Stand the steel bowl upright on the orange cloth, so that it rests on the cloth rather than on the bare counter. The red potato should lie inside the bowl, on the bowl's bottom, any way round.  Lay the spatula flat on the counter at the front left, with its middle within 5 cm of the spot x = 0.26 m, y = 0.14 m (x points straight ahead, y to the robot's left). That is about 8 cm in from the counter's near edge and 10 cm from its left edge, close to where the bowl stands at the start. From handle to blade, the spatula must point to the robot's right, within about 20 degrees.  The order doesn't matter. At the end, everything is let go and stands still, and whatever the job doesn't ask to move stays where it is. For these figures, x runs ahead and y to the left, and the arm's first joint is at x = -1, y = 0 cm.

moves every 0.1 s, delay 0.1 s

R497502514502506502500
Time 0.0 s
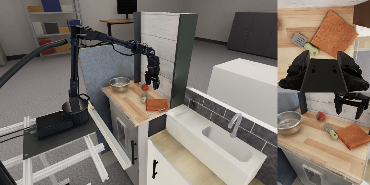C530 R515589414504600504450499586056

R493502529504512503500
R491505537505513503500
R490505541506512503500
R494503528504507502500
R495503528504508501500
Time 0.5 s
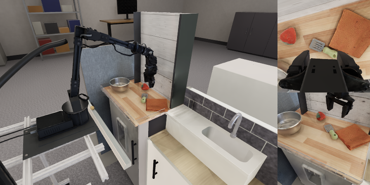C530 R511592429499599511471489595056

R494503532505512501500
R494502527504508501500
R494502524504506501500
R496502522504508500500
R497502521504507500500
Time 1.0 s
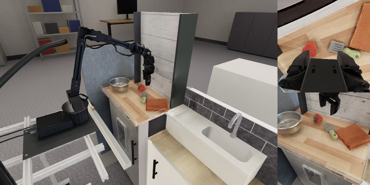C530 R509593439499598517487483598056

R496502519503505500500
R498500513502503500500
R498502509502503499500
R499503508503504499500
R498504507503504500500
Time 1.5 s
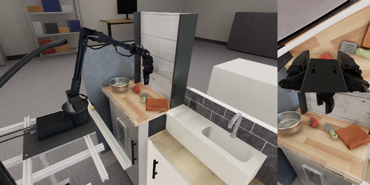C530 R509594445501597523495477597056

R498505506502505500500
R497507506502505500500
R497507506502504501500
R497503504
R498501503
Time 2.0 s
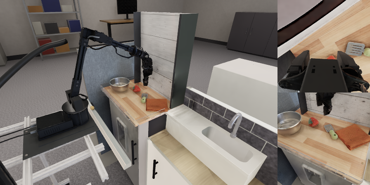C530 R509597447501597526503474597056

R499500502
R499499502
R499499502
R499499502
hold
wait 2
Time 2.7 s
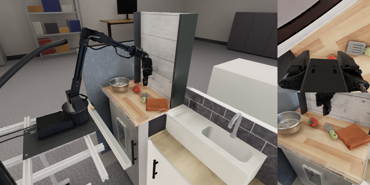C530 R508597447501597526503474596056

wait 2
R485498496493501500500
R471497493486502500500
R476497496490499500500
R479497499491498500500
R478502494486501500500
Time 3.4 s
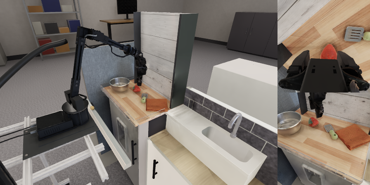C530 R499599445500600508508492599056

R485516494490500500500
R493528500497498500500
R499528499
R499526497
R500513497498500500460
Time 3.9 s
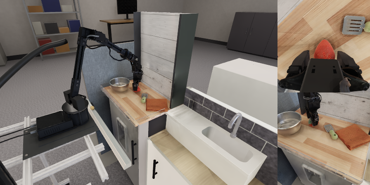C530 R495608445500600504507496600056

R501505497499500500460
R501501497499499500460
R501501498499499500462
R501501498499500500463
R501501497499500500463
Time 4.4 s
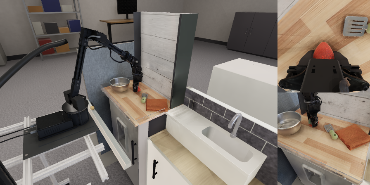C530 R495609445500600503507497600038

R501486498499498500490
R500471499499496500490
R501461500501488499490
R504454503503482497490
R503471503502490498490
R503487502502498498490
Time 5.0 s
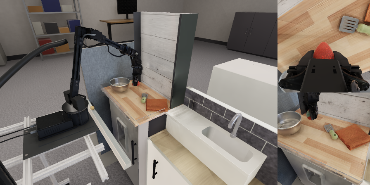C530 R494597444499600501489499599038

R501495501
R501496501
R501496501
R502496500
R501497500
R501497500
R501498500
hold
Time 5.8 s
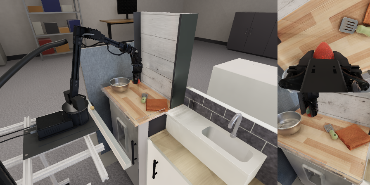C530 R494596444499600502489498599038

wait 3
R486498505500495500490
R472496510500491500490
R478496509501493500490
R474499510500491501490
R468499511499489501490
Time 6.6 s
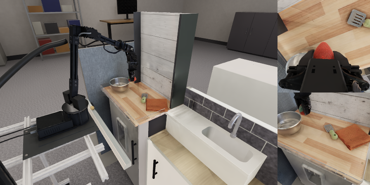C530 R487594447500600503480497598038

R465498513500489500490
R464504513500488500490
R467509511500489500490
R476519507499493500490
R485524504499496500490
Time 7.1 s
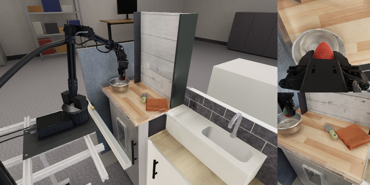C530 R472596453500600504462496593038

R491524501499498501490
R494518500
R496516499
R496516499
R496516498
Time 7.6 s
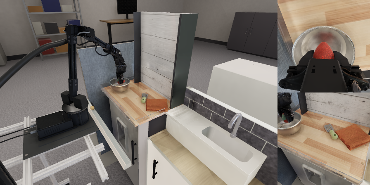C530 R471602453500600504461496592038

R497515499
R497513499
R497513499
R497513498
R497512498
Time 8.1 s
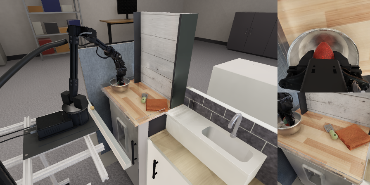C530 R471606454500600504461496592038

R497509498498500501514
R497507499498500501513
R497506499499500501511
R497505499
R497505499
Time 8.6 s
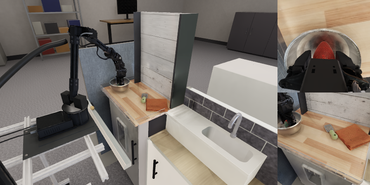C530 R471607453500600503461497592050

R497505499
R497503499
R498503499
hold
hold
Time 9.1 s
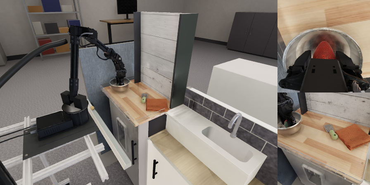C530 R470608453500600502461498592050

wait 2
R500485500
R500471500
R502462499505500501500
R504457499511500502500
R507470489512500503491
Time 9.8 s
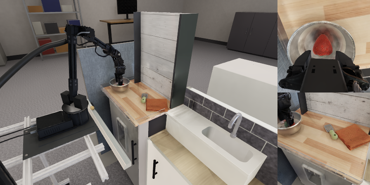C530 R469598452497600506460494591050

R512486480510501503491
R511494481507503502494
R509496486506503502489
R507498488505501501490
R507500488504501501494
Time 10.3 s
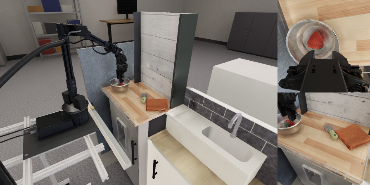C530 R473595445492598517461481590032

R506499491504501501500
R505498492503501501500
R505498493503501500500
R505498493504501500500
R505498493504501501500
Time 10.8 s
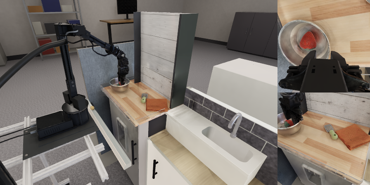C530 R474596441490597521461476589031

R504498494
R503497497
R501497499
R501496500
R502496500
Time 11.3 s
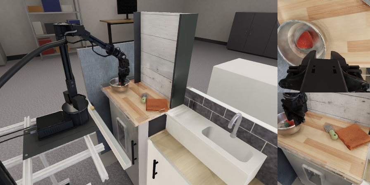C530 R475596440489597522462475589031

R501496501
R501498500
hold
hold
hold
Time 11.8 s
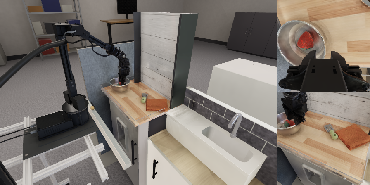C530 R475595440490597523462474589031

hold
R499512503
R498523506
R496526505
R495525503
R495515502498499501469
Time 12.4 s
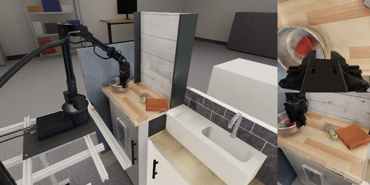C530 R476602442492596526463473589024

R496508500498499501469
R497504500499499501483
R498504500499500501494
R498503499499500501495
R498503499499500501495
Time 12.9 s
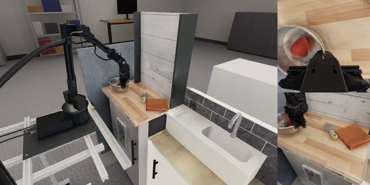C530 R476603442492596525462473589007

R498494499
R499485499
R503476497
R506472495
R507478499502500497495
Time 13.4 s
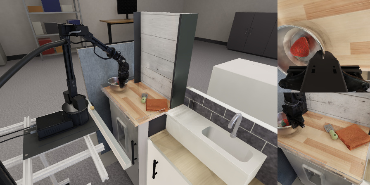C530 R474598440487597523462474589007

R506489500502501497495
R504495500
R503495500
R503495500
R503495500
R503497500
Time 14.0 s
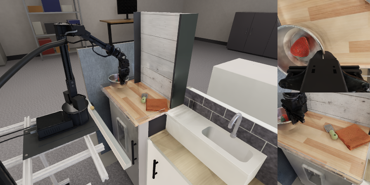C530 R475596440489597524463474589007

R502498500
R501498501
R501498501
hold
hold
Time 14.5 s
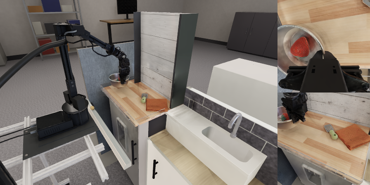C530 R475595441490596524463474589007

hold
R511500490
R522500480
R521500481
R522501479
R524501477
R528501475
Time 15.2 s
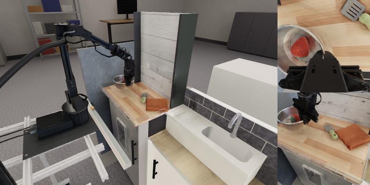C530 R486594431492597524460475588007

R518502484
R517503484
R521502480
R527503475
R518503483500502502495
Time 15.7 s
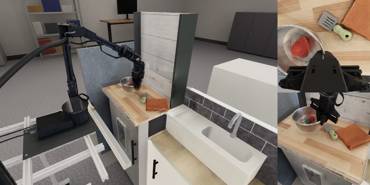C530 R497593420492597524460475588007

R517504484
R522503480
R527503475
R517504482
R517504483
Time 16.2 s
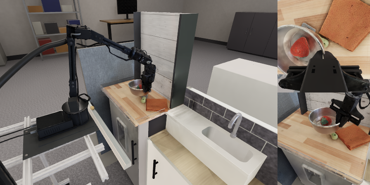C530 R508593411492597524463475589007

R521504479
R527504475
R517504482
R516506483
R518506482
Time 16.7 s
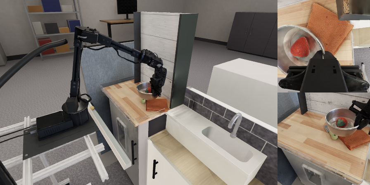C530 R518593402492596525462474588007

R519507482
R513507485
R508512491
R504515495
R503515496
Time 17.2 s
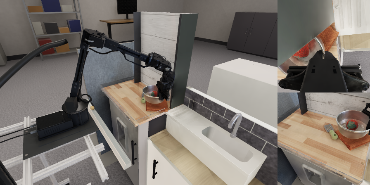C530 R523596397491596525462473589007

R503513496
R502512498
R501511499
R499511500
R498512501
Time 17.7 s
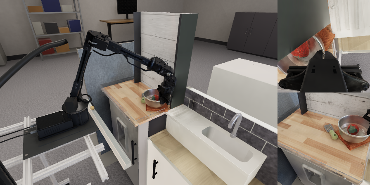C530 R525599396492597525462474589007

R498511500
R498509500501500502521
R498507500500500502521
R498506500500500501516
R498506501
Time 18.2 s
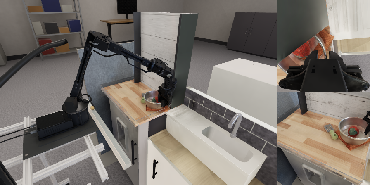C530 R525600396492597525462474589027

R498506501
R497505500
R498505500
R499504501
hold
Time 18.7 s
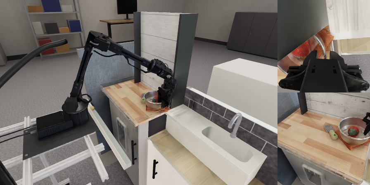C530 R525602396492597525462474589027

hold
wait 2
R501488497
R502476494
R501470496
R503466499
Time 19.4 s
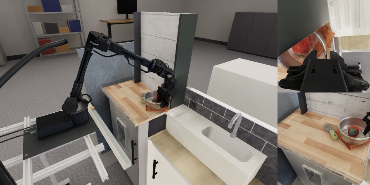C530 R524598395488596526462472588027

R495476513497499497506
R489487524495497496506
R485493531495489496508
R483496533495482497505
R486497528496481496506
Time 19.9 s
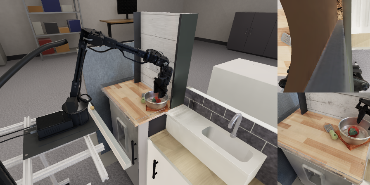C530 R519592404489598518452479585037

R488497525497480496500
R489496523497481497506
R489496523497481496500
R488497522498481496506
R488497523498480496500
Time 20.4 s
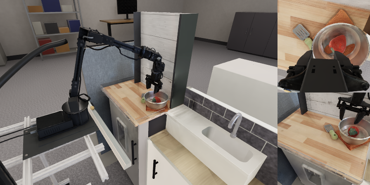C530 R513593415489599510424485563046

R489497523498481496505
R489497523498481496500
R489498522498481496505
R489499522498481495500
R490506519499481495505
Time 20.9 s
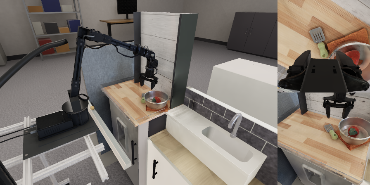C530 R508594424493600504407492536054

R491510516499483496500
R494509509499489497500
R497509505499493498500
R499511501499495499500
R500511500499496499500
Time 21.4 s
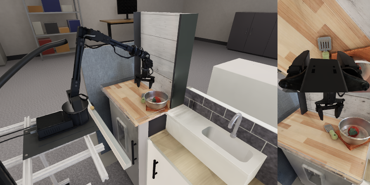C530 R506598428496600504402496522056

R499509500499497499500
R499507501499497499500
R499507501499497499500
R500508500499497499500
R499507500499497500500
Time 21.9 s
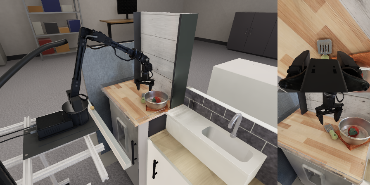C530 R506603428497600503402497518056

R499504501
hold
hold
hold
hold
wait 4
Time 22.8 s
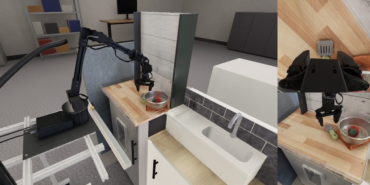C530 R506603428497600502401497516056

R501507500
R501512500
R500514499
R499512499
R500508499
R500507499
